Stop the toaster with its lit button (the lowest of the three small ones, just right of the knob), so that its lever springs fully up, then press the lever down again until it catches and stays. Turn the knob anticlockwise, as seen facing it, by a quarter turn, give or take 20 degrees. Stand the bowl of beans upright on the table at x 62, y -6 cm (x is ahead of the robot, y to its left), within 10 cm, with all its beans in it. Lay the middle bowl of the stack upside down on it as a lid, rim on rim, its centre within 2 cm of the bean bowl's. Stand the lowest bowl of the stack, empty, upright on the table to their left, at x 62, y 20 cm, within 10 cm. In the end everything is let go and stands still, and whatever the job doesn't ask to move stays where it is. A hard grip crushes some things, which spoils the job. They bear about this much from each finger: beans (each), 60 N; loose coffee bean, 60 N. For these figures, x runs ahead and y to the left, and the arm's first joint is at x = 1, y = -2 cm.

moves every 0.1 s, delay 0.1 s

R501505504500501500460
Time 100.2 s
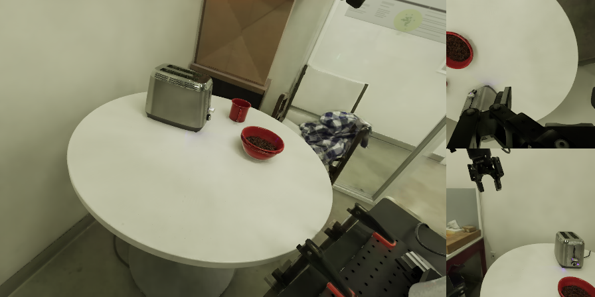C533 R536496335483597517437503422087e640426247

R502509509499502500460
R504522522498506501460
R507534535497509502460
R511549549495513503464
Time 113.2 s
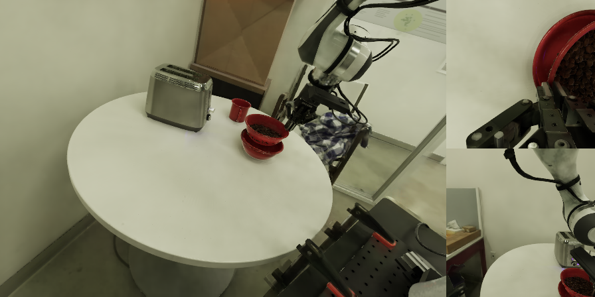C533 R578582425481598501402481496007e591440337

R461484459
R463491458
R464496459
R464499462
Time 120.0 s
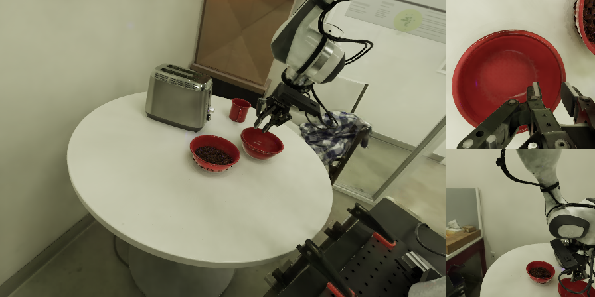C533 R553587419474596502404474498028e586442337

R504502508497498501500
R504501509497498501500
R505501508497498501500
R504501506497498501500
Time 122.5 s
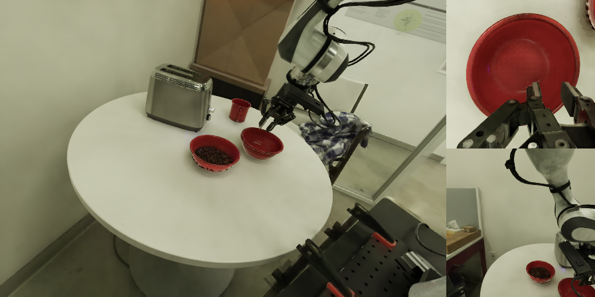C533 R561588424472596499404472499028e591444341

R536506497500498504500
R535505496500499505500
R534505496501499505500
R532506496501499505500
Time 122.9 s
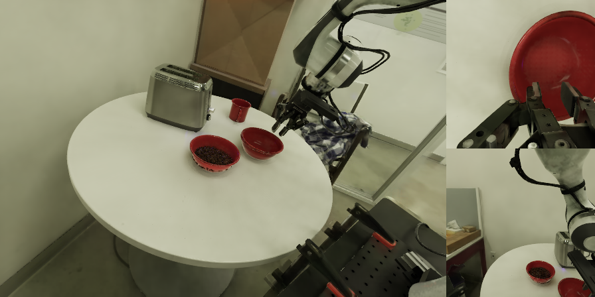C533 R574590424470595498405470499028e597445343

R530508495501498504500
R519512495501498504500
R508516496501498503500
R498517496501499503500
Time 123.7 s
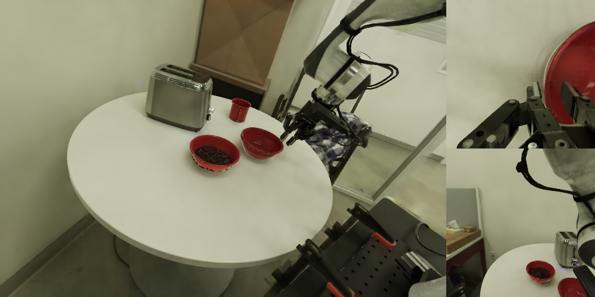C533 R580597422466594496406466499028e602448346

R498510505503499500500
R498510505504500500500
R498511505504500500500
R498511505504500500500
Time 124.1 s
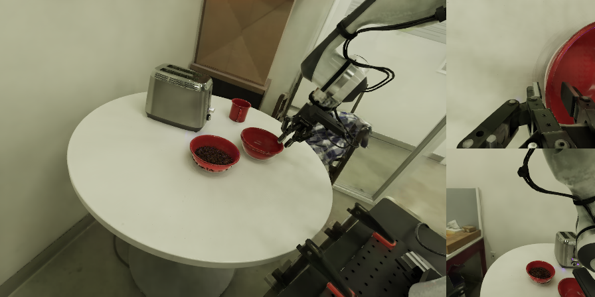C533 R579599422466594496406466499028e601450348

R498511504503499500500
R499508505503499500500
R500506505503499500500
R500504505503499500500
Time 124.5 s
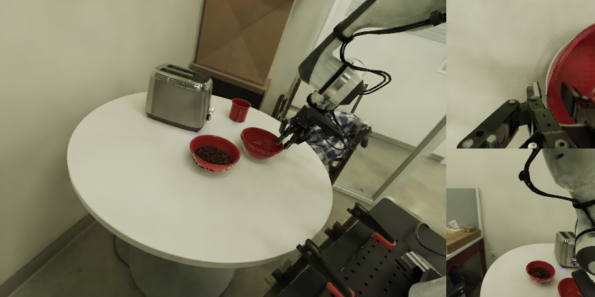C533 R579601422466594496406466499028e601452348

R500503504503499500500
R500502503503499500500
R500502503503499500500
R500502503503500500500
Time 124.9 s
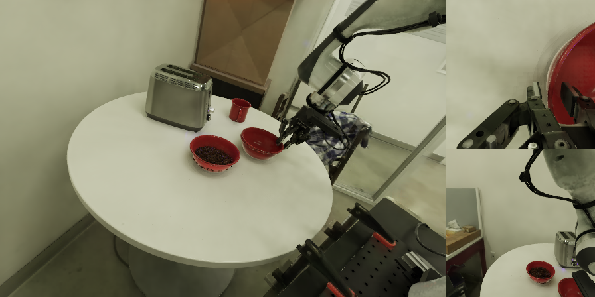C533 R579602423466594497406466498028e601452349

R500502501
hold
hold
hold
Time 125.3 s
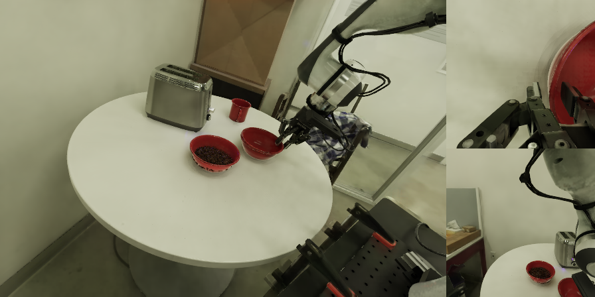C533 R579602424466594499406466497028e601452349

hold
R500499498
R501499498
R501499498
R501499498
R501499498
R501499499
R501498499
R501498500
R501498500
R501498500
R501498500
R501498500
R500498499
R500498499
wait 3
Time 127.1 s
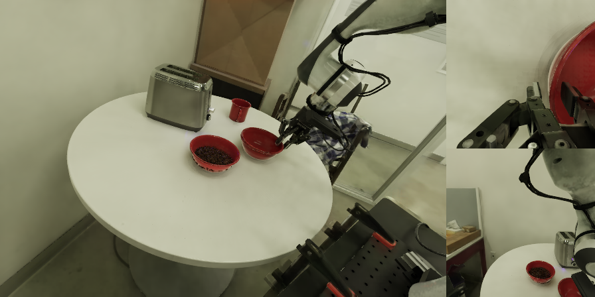C533 R579602423466594499406466497028e601452349

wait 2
R499500500500500500472
R499500500500500500472
R500500500500500500475
R500500500500500500485
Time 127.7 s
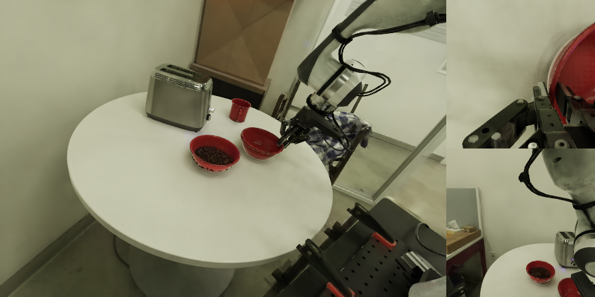C533 R579602423466594499406466497009e601452349

R500500501500500500491
R500500501500500500491
R500500501500500500491
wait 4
R500495501
R500491501
R500481501
R499472500
R498471498
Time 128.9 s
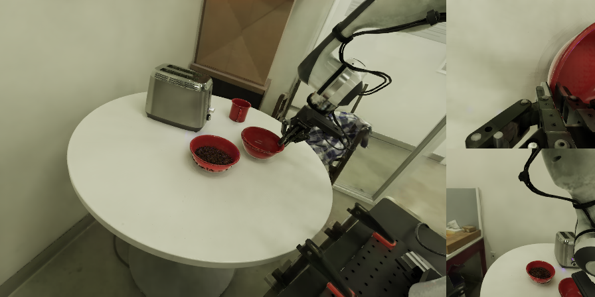C533 R579600424466594500406467497009e600451348

R498474496
R498481494
R499489494
R500493494
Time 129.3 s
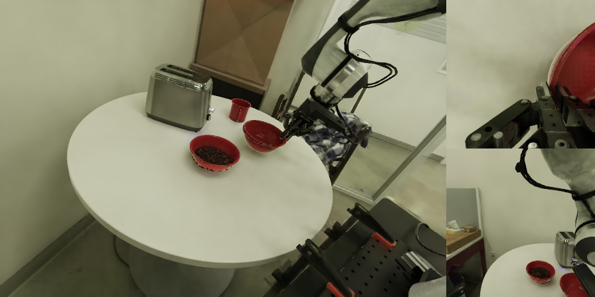C533 R579594424466594501406466497009e600447346

R500495495
R499496496
R499495497
R499495497
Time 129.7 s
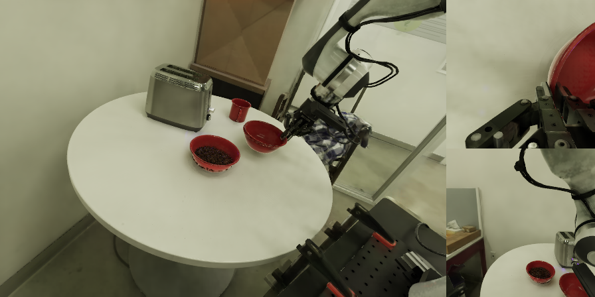C533 R579594424466594500406466497009e600447345

R499496499
R500497499
hold
hold
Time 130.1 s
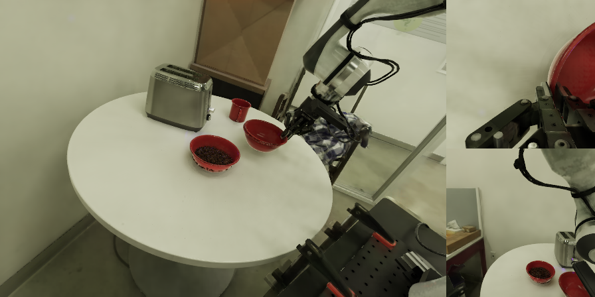C533 R579593423466594499406466497009e600446344

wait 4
R499496500
R497492499
R492479496
R486468492
R476464485
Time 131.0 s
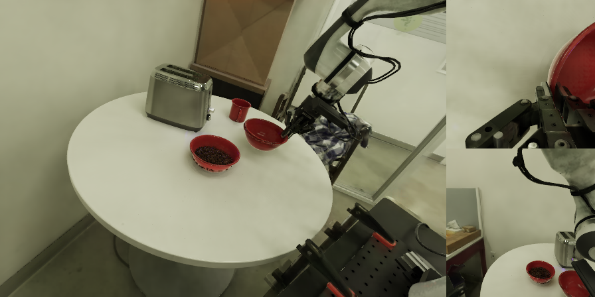C533 R578590423466594499406466497009e600443342

R469465479
R468471476
R465481473
R464490472
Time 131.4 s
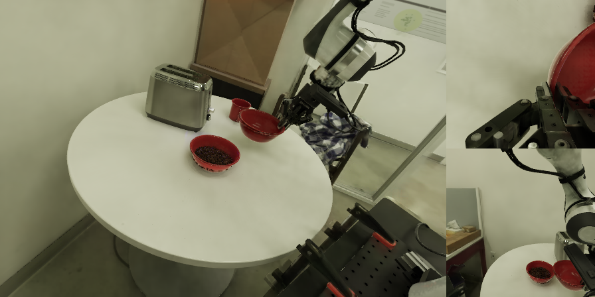C533 R568580417466594498406465497009e597437336

R462495473
R470498481
R469499482
R467499483503502500492
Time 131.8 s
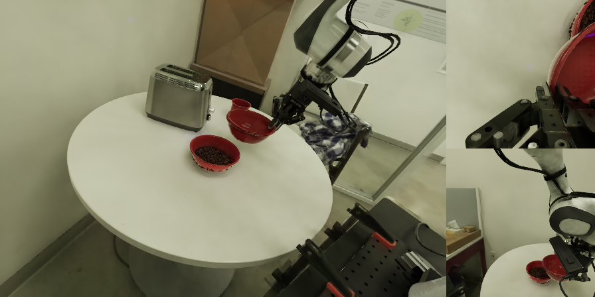C533 R558580409466594496406466496009e594434332

R462498481503502501491
R468498485503502501492
R466497484503502501491
R465497484503503501491
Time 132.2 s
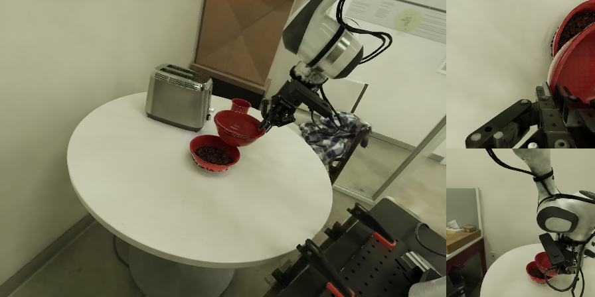C533 R548580402466594496406466496009e590433330

R461497481503503501492
R468498486503503500492
R467498485503502500491
R465498484502502500492
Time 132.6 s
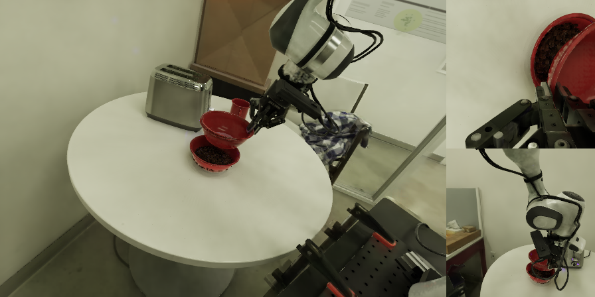C533 R538580396467594496406466496009e587432328

R461497482502502501492
R467497486503503501492
R466497485503503501491
R465497484503503501492
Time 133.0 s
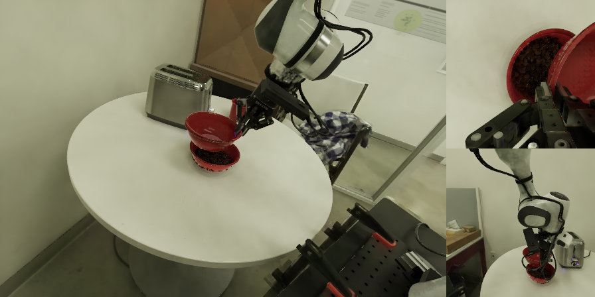C533 R527580389467594496406466496009e583432326

R461497481502502501492
R467497486503502501491
R466498485503502501491
R464499484503503501492
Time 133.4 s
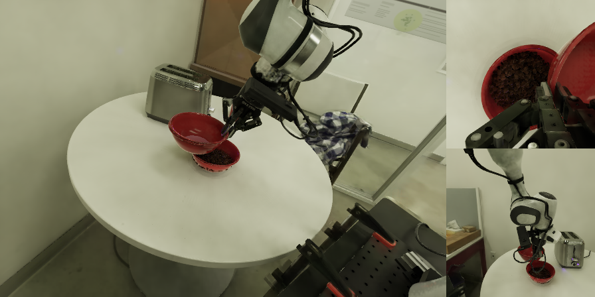C533 R518580383467594496406466496009e579432323

R460499482502503501492
R466500486502503501492
R464501486502502501492
R462503486502502501492
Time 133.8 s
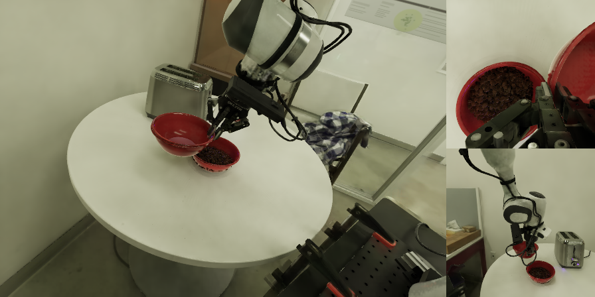C533 R508579376467594496406467496009e575432321

R458504484503502501492
R464505490503502501492
R461511491503502501492
R460516491502502501492
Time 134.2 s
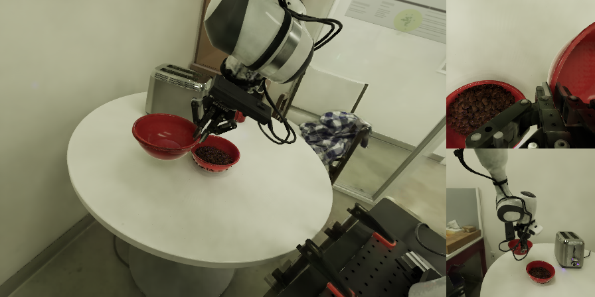C533 R499578368467594496406467496009e571433318

R459519493502502501492
R461530494502502501491
R464538496503502501491
R472536501503502501492
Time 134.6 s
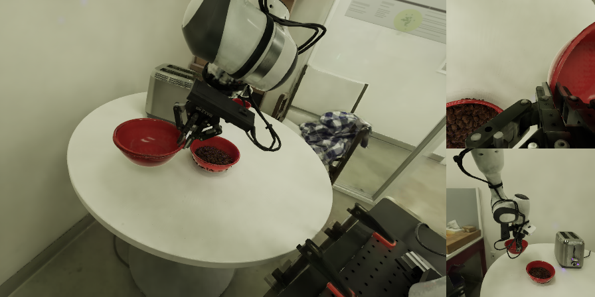C533 R491583363467594496406467496009e566436318

R477538504502502501492
R480535507502502502492
R481532508502502502492
R483527508502502502492
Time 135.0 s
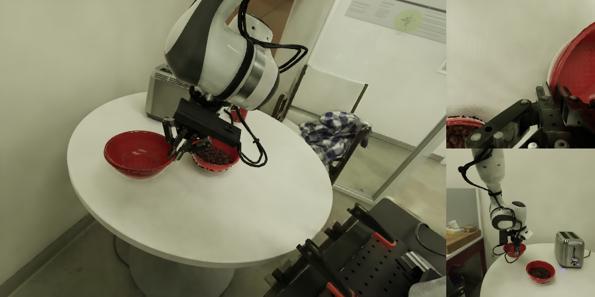C533 R488592361468595497405468496009e561442321

R485524508502502502492
R486521508502502503492
R487519508502501503492
R488518507502501503492
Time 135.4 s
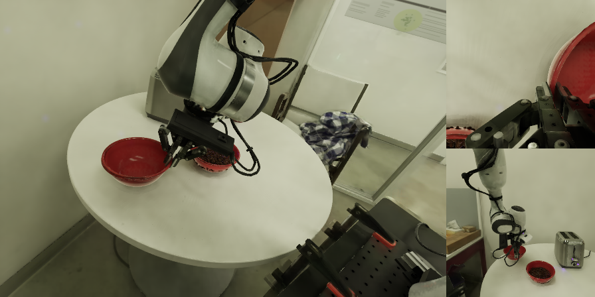C533 R486597361468595497405468497009e559446323

R489516508502501502492
R490516509
R491516509
R491514509502500502492
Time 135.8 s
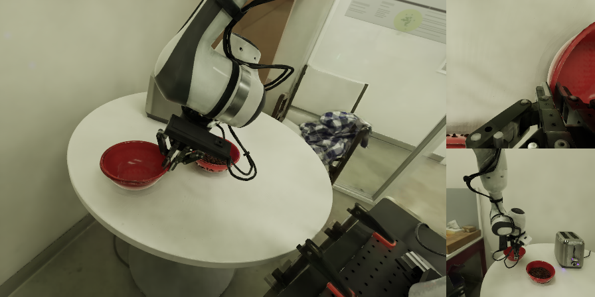C533 R486599361468595497405468498009e558448325

R492512508502500502492
R492510508502500503492
R492508508502500503492
R492507508502500503492
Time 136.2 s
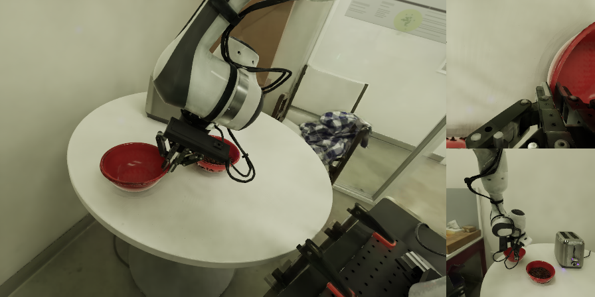C533 R485600361468595497405468497009e558450325

R492507508
R493507506
R495506504
R497504502
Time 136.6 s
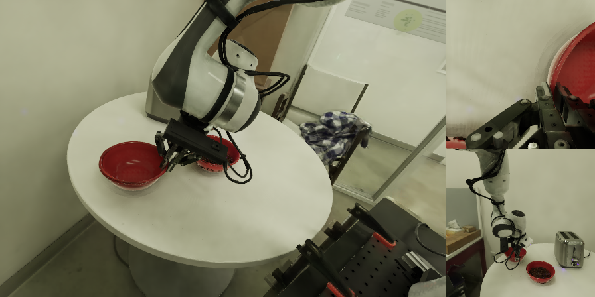C533 R484602363466594499406466497009e558452327

hold
hold
R501499499
R502499499
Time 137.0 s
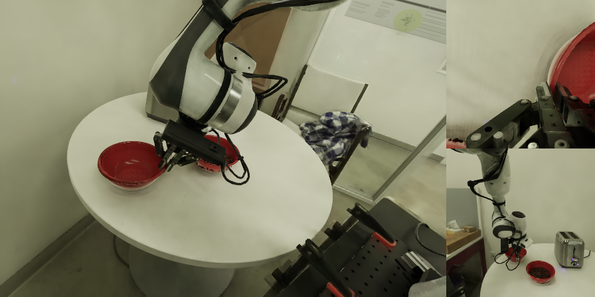C533 R483602363465594499406465497009e557453328

R502499499
R502499499
R502499499
R502499499
R502499499
R502499499
R502499499
R502499499
R502499499
R502499499
R502499499
R502499499
R502499499
R502499499500500499516
R502499499500500499516
R502499499500500499516
R501500499500500499506
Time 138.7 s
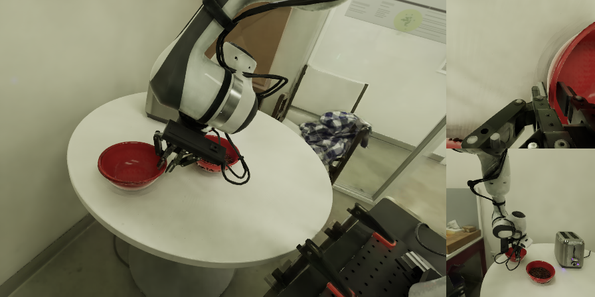C533 R483602363465594499406465497025e557453328

hold
hold
R499501498
R499501498
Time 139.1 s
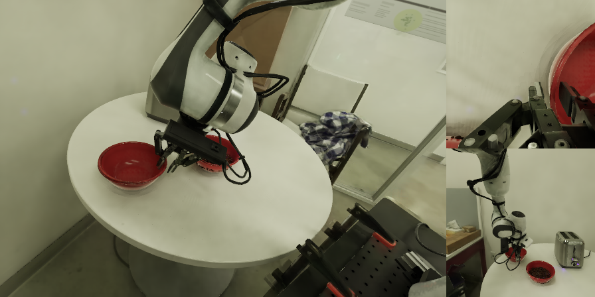C533 R484602363466594499406466496024e557452327

hold
hold
hold
R500499500499501499500
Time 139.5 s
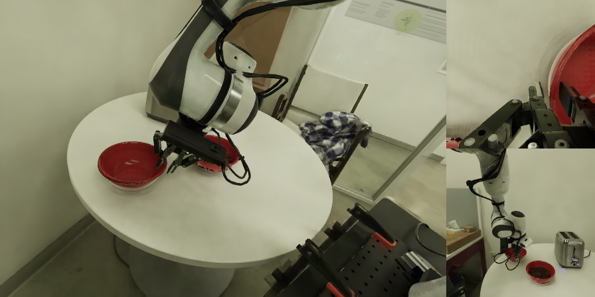C533 R484602363466594499406466497024e557452326

R500498500499500498500
R500494501500500494500
R500491501501500491500
R498490501501499490500
